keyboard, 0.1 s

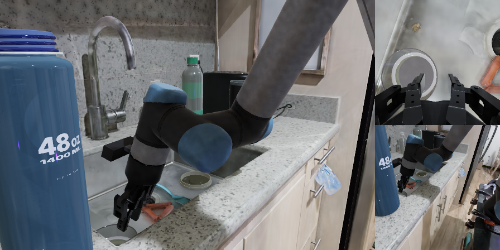R -128 342 499, -31 95 5, 38 8 92, 38. Camera 410, 0 26 97, 100 0 0

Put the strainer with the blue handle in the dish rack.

> f2
